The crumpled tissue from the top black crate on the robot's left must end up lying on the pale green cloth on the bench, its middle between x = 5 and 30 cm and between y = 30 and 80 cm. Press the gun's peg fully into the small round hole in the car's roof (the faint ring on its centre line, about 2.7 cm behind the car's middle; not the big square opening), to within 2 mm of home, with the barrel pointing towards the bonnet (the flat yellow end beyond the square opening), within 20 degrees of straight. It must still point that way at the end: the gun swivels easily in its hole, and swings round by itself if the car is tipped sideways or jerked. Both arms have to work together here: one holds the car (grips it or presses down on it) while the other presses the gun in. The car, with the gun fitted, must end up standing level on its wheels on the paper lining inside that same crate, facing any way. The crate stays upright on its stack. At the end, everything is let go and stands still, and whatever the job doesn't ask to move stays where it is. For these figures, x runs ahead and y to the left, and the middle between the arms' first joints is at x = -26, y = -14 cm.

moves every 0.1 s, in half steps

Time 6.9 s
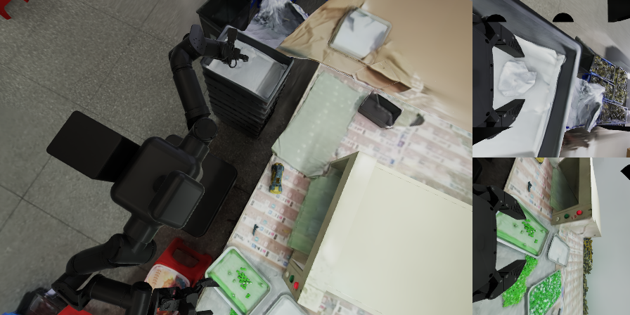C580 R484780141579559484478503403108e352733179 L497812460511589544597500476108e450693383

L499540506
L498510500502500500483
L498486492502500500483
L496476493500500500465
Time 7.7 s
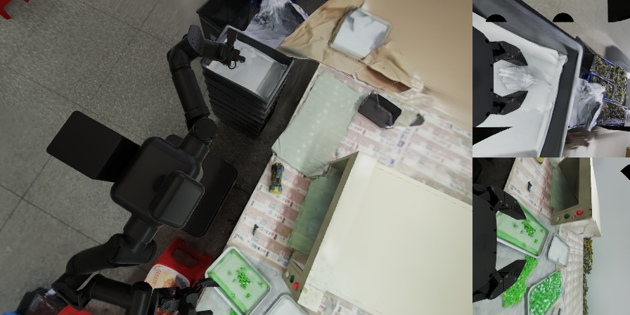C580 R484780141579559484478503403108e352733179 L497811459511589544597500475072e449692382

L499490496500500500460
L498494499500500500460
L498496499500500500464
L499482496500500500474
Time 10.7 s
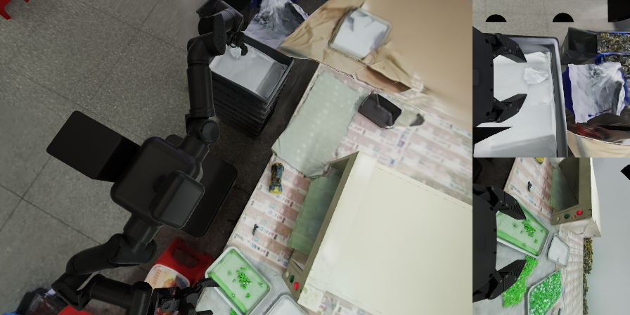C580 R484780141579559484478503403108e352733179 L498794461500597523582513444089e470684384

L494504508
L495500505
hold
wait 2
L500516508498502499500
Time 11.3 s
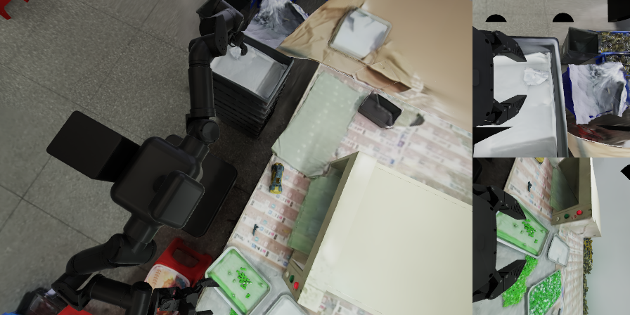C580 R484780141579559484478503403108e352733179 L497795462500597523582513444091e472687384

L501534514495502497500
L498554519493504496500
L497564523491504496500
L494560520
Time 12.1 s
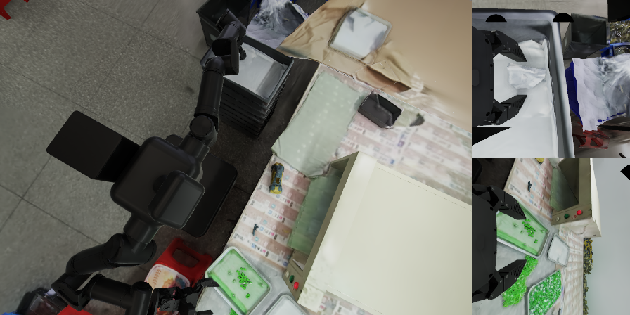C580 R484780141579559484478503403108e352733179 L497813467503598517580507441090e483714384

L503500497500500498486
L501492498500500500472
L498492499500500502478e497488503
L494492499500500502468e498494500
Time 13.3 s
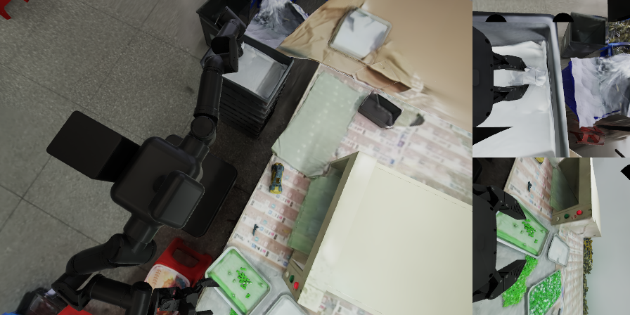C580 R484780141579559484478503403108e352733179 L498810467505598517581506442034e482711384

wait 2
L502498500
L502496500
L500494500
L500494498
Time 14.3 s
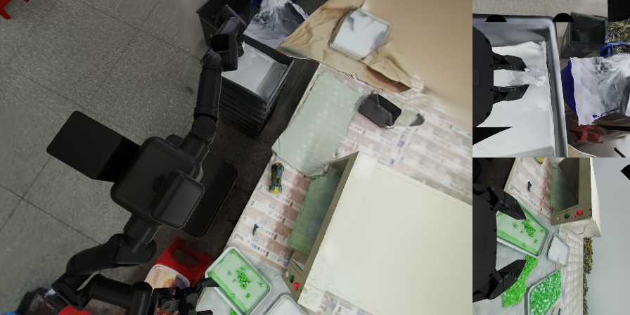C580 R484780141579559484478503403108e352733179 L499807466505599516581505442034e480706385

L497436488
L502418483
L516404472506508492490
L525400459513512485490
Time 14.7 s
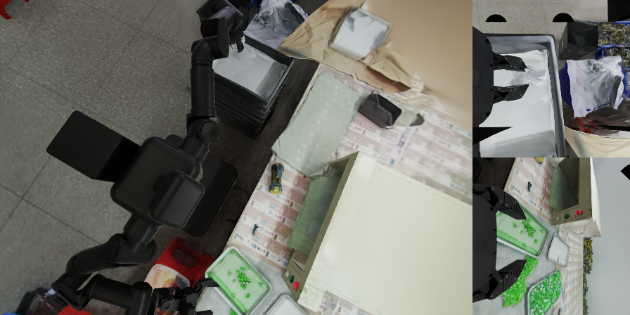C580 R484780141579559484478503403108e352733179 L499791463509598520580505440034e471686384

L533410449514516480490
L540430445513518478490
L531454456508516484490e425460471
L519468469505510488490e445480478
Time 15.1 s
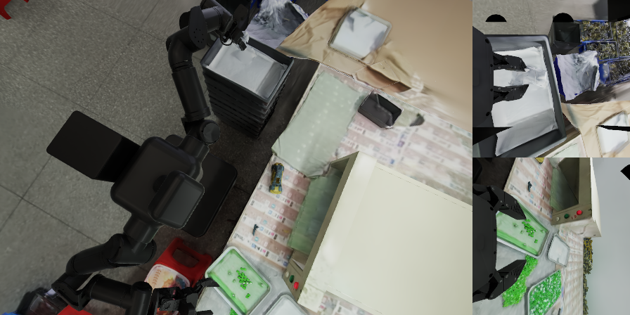C580 R484780141579559484478503403108e352733179 L504777455523594527574501432034e454671377

L514486482502504491490
L505496495
L502500500
hold
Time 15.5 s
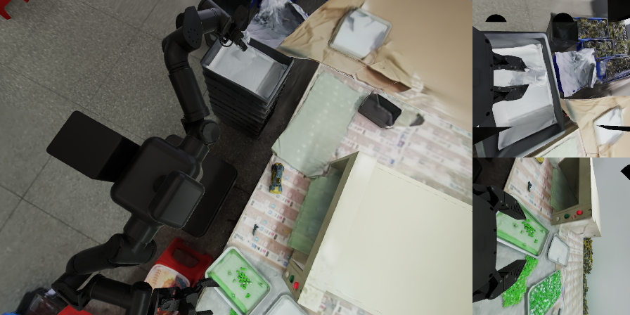C580 R484780141579559484478503403108e352733179 L506776453526593527573500432034e451670376

hold
L513498487500506500490
L525498474502510500490
L547498448500520500490
L559498430500526500490
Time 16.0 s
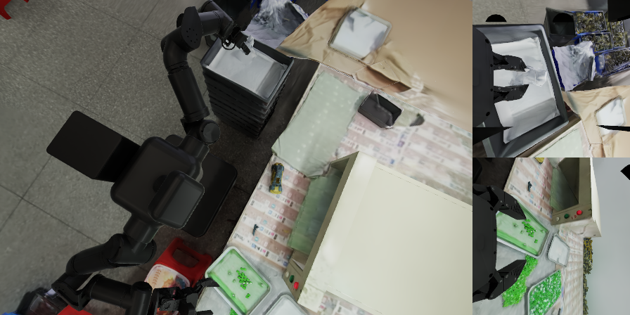C580 R484780141579559484478503403108e352733179 L510776448527593526568500426034e451669375

L579498409500534498490
L585498400500538498490
L592498394500540498490
L592498394500538498490
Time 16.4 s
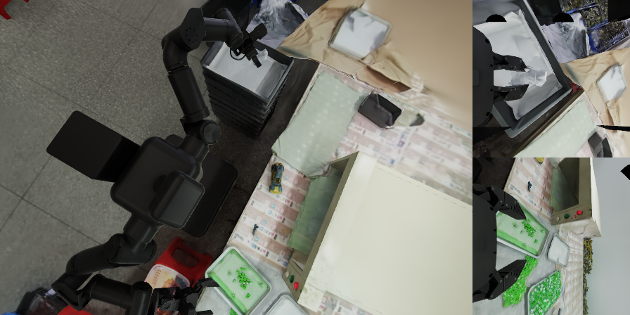C580 R484780141579559484478503403108e352733179 L527776430534592518547500412034e452666374

L593498391500540500490
L591498392500540500490
L591498392500540498490e531506511
L591498392500540498490e536512512
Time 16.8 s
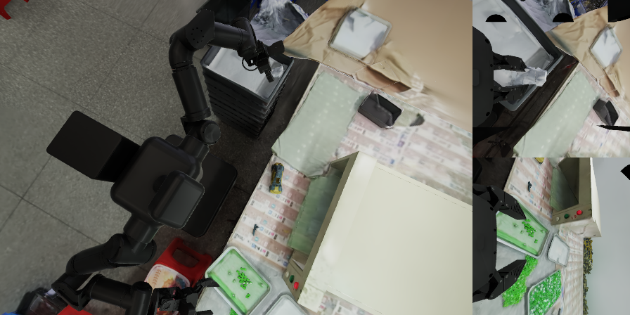C580 R484780141579559484478503403108e352733179 L548776406539592507518500402034e460666376

L593500391500540498490
L593500391500540498490
L590510394500540500490
L590516396502538500490
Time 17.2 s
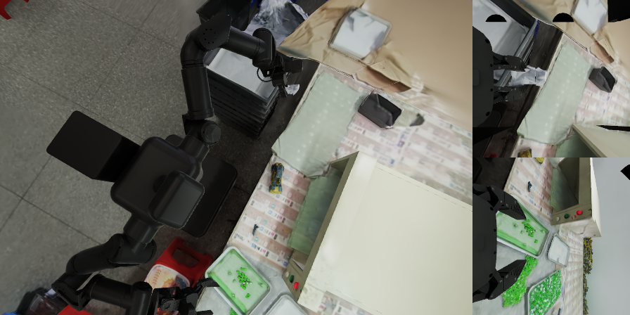C580 R484780141579559484478503403108e352733179 L566777384540592496490500401034e471670378

L590526403500532498490
L591532406500526498490
L590542411500522498490
Re497490495 L590546411500522498490
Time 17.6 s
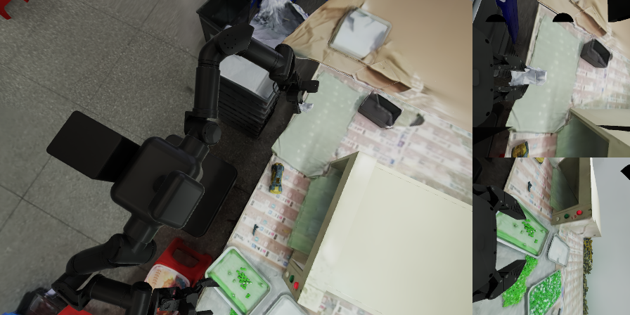C580 R484780141579559484478503403108e352733179 L585784365540591488471500404034e488679379

Re497490495 L588552413500522498490
L590552413500520498490e586586488
L583550418500520498490e578588481
L584542420497518497490
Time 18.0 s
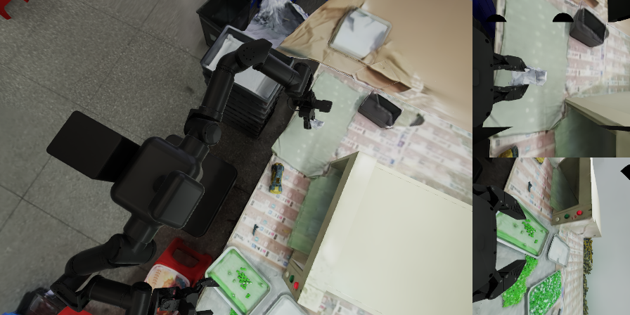C580 R484780142579559484478503403108e352732178 L602795347538590482456500410034e505695377

L565542444498512499490
L546546460500510498490
L523552484
L508558492
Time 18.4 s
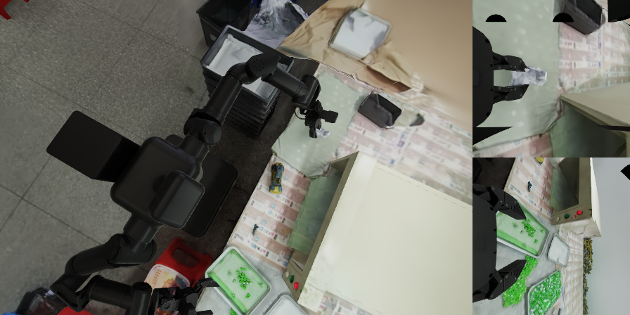C580 R484780141579559484478503403108e352732178 L610804339539590478451500413034e514705372

L499554502
L495548505
L497526505500498502524
L497512505500498502524
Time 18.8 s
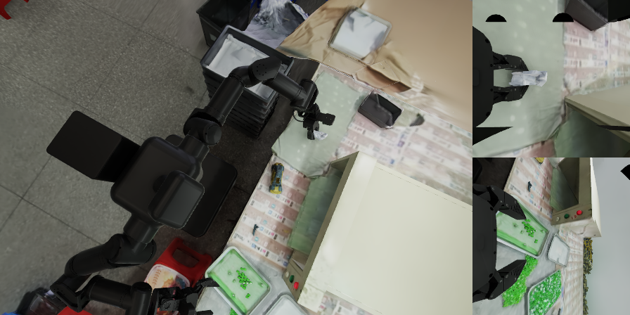C580 R484780141579559484478503403108e352732178 L610811340538590479451500413035e515709370

L499502502500500500540
L500502502500500500532
L499502502500500500540
L497502503500500500534
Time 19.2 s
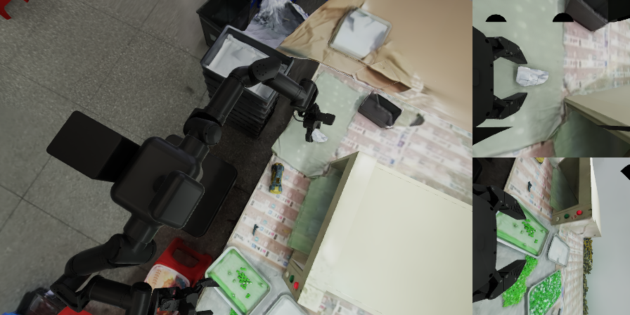C580 R484780141579559484478503403108e352732178 L610811340538590478451500413081e515709370

R508504517 L494484499497506497524
R518510533 L493466496494512493511
R536516563500498498500 L490438492490522486505
R548520581499500496500 L483420488485530481500
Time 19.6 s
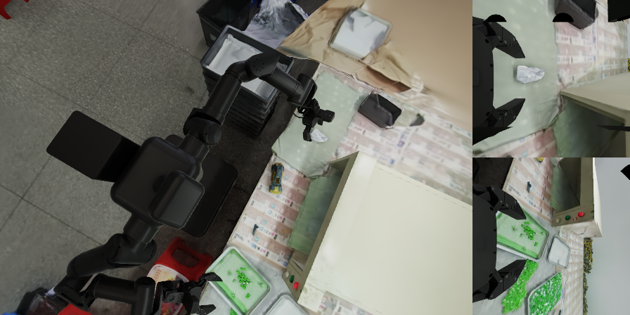C580 R488783148579559481476502403108e354735177 L609801338542585468441499419105e511703374

R556522598499498496493 L471416482482534477500
R559522603499498496493e544538471 L461424474482536476500
R560522605501498496491e554548475 L440450455484542485500
R558524607501496498494 L424472440488546495500e478494511
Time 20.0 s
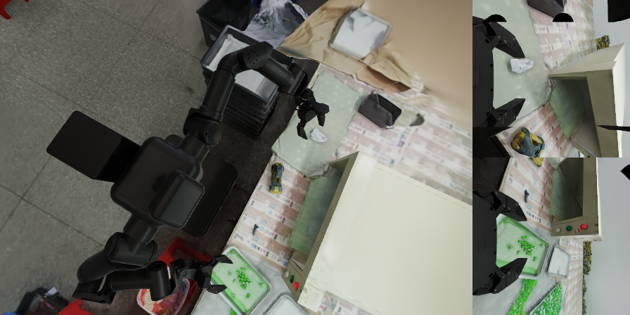C580 R499788166580557480475501403101e363744174 L600788331540574446420499439106e504694377

R560522605501498498494 L412490422487548497500e485506508
R561522603499498496500 L409494413485548495500
R561522603501498496494 L403506412487550497494
R559524603501498496495 L405506410487550497494
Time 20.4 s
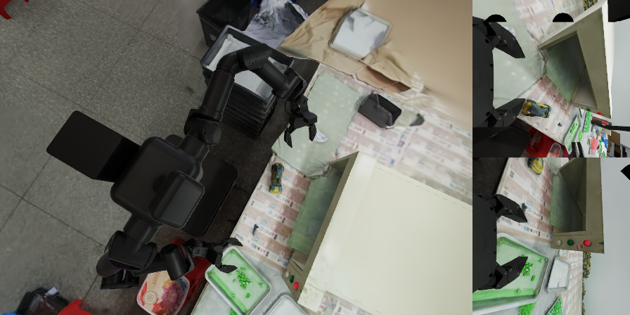C580 R510793184580555478474500403095e376758179 L581787314520567429404498471104e503696378

R559524601501500496494 L403506410487548497492
R558524604 L403506412487548497494
R554522598500498498495 L414506424489542498495
R553520592 L429504435491536498500
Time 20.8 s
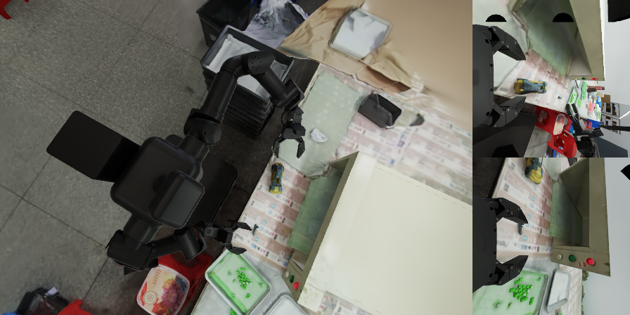C580 R520798202581554477473500404090e388768189 L563788297497561421400499503097e506700376

R539516571 L450500454493526497500
R530508550 L465498465494518499500
R516502523 L484498483498508499500
R507498511 L494500491
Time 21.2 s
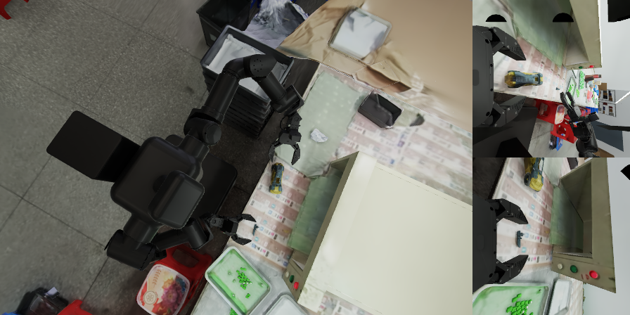C580 R525800211581554478474500403089e394771195 L557788292490559420401500513096e508703376

R503498503
R503498503
hold
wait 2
L498510490
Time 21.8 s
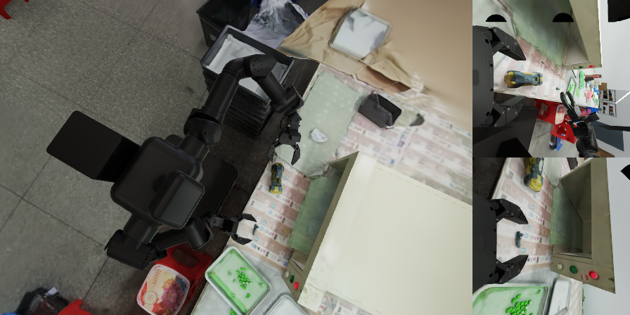C580 R525800211581554478474500403089e394771195 L557788291490559420401501513096e508703375

L495522481
R506514499500500498493 L489542463499500502493
R514528497500498498493 L487558454500500502493
R516544496500496500489 L487562454500502502490
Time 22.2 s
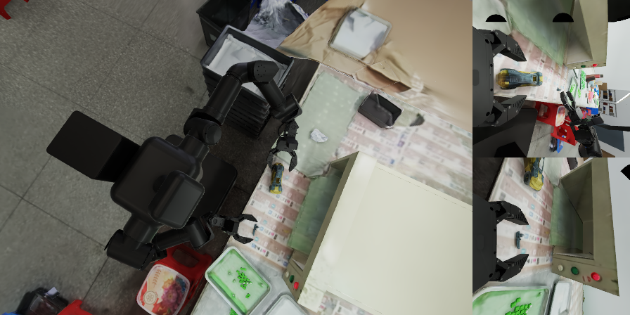C580 R527803211582553479475501403083e395771195 L556797283490559420401501513091e512709373

R519546491498496500492 L490556457500500502493
R511538493499498502493 L493550463500500502491
R505528497 L492544467500500502494
R502522500 L496536474500500500493
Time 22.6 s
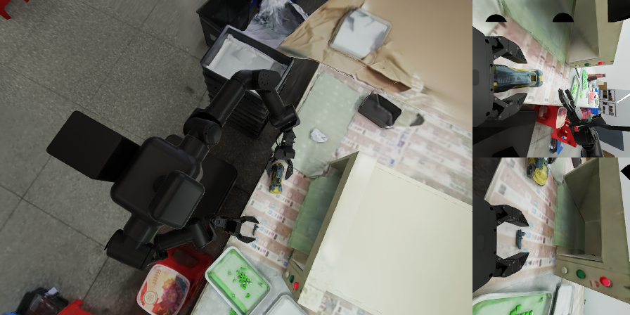C580 R529810210582553480476500403076e396771194 L554805276489558419401500514082e516715369

R500522502e504498489 L497532480502500500495
R500512502500500500490e504498489 L500518490502500500484
R500506498500500500490 L500506498500500502485
R500500498500500500479 L501502504500498502474
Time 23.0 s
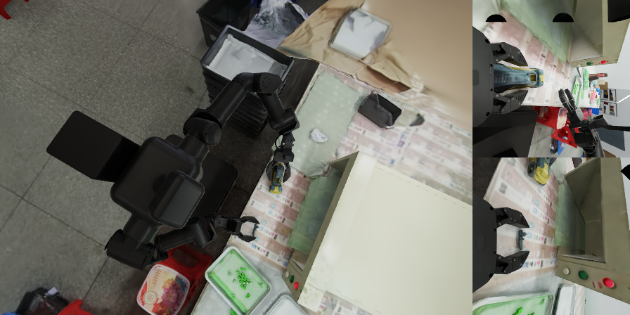C580 R529812210582553479476500403066e397771193 L554808274489559420401500514066e517718368

R498502499500500500483 L501502504500498500480
R498500499500500500477 L499502502500500500472
R498500500500498500483 L499502502500500500476
R498480500500498500482 L499494502500500500476
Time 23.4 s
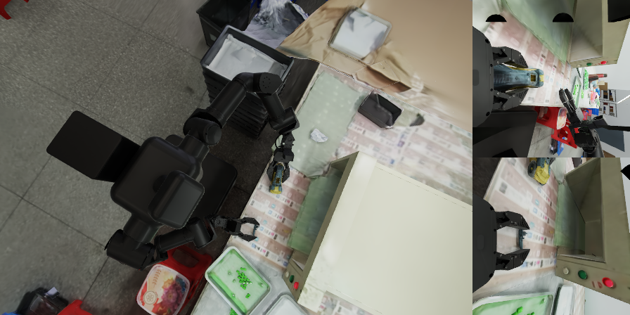C580 R529812210582553480476500403059e397771193 L554808274489559420401500513059e517717368

R498458500500500500482 L500488502500500500476
R501424498 L500480500
R504404499 L503474497
R508410498 L503476497
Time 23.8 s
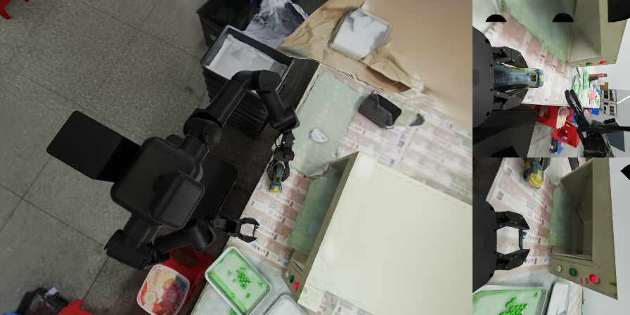C580 R528799210582554480476499403059e398771192 L554806275489559420401500513059e516716369

R508432498 L503480495
R504464499 L503486495
R504484499 L503490495
R502496500 L503494497
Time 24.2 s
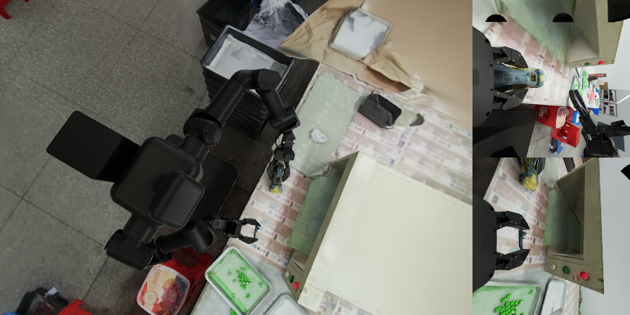C580 R529793210582553480476500403059e400772193 L554804274489559420401500513059e515715369

L503494497
L503494497
L503494497
L502496500
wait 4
R501494504504494507490 L493500489500508500490
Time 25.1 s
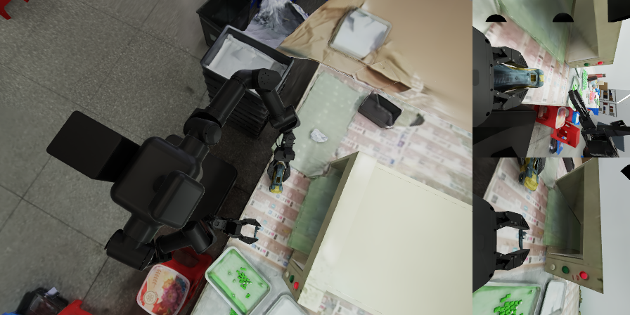C580 R529792210582553480476500403059e400772193 L554804274489559420401500513059e515714369

R501490506509490512490 L487500480500518500490
R509472504515484519490 L480502466500532500490
R510470508519476528490 L475504457502542500490
R519452502524472531490e655500531 L471502445500548498490
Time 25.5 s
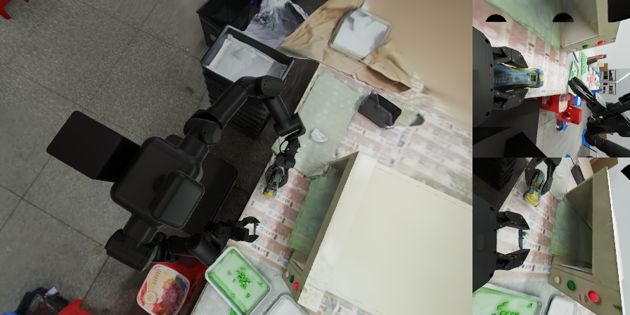C580 R528790215572570500492509401059e414773197 L547804267468559426408499539059e521721362

R521450503529470536490e671470451 L470500443500550498490
R521452509532476548490e661430355 L470502443500552498490
R520444516535482560490e659384294 L472500441498552499490
R516446508533498577490e660340275 L472502441498552499490
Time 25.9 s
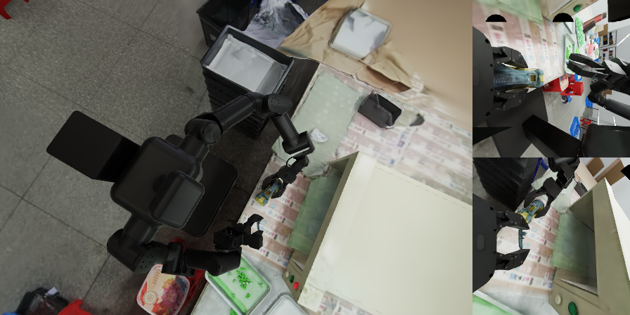C580 R531784221561577519501523403059e432769188 L540804257445558441427500568059e529730349

R509456494526514591490e658308300 L470502441500552498490
R505476478518534592490e632316356 L470502441500552498490
R510490471509548582490e599348415 L468504442500552498490
R514500482504552561490e563400464 L469506446502548500490
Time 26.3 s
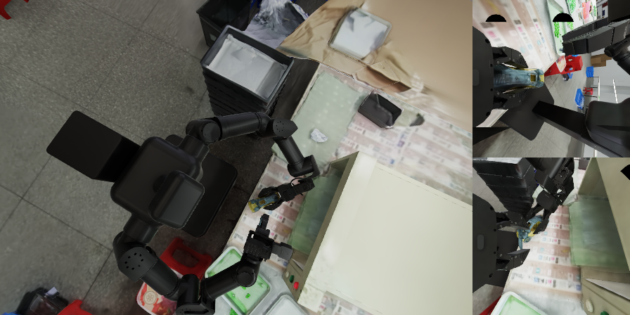C580 R533777224516594531465534413059e457740162 L532804245425558469462501593059e535738322

R511506502505548546490 L471506447502548500490e507512356
R508512508508548541490 L478510460500536498490e497506375
R507512511510550541490 L487514472501526498490
R506518509509552537490e517480504 L496524491504512499490
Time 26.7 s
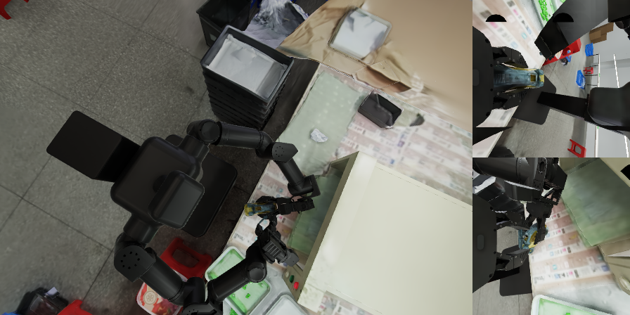C580 R534779226499594535428523435059e463733162 L527805238420559488486501599059e534741300

R506522509510554533490e510494506 L498530490
R504524507509556531490 L500524502
R502526508511556530490 L498510500
R500522510510546526490
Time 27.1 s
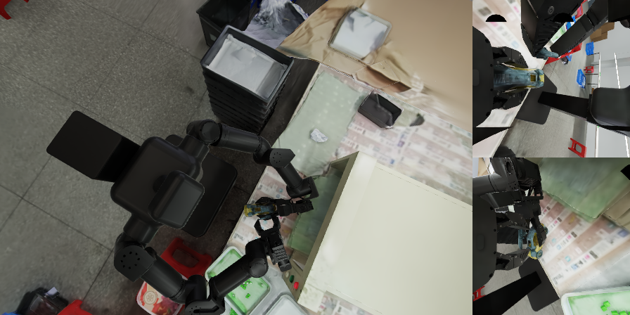C580 R535783228494590543405509469059e464734165 L527808237420559489487500599059e532743295

R500518510509538522490 Le504490491
R498524525508524517490 Le504490491
R495536540509514512490 L504508507
R492536543509508510490
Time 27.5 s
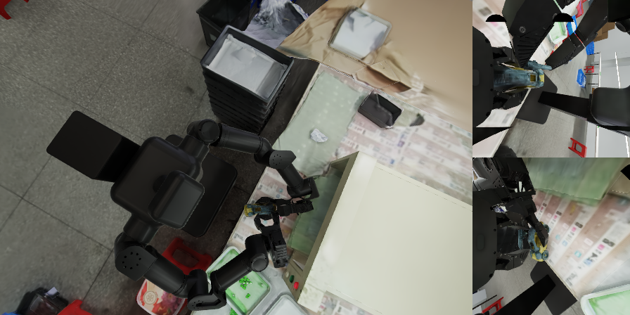C580 R535787233492586550401500484059e465737168 L527808237420559489487500599059e533742294

R490532537508506508490
R494518520505504505490
R497510505
R501504498
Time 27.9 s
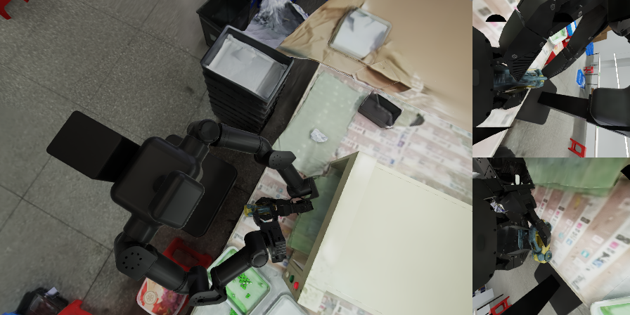C580 R534790237491585553401498486059e465739171 L527808237420559489486500599059e533742294

hold
hold
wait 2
R498504499
R498508499
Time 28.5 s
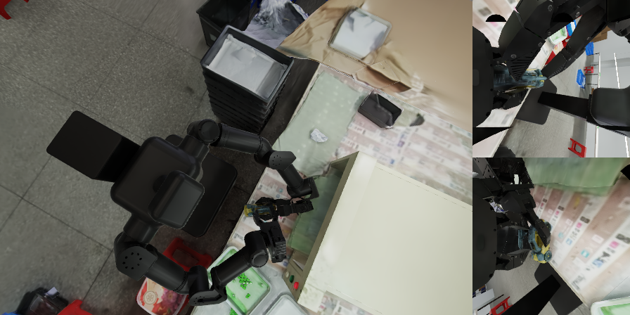C580 R534791237491584553401498486059e465740171 L527808237420559489486500599059e533741294

R498512499
R499514496
R499514496
R499512496
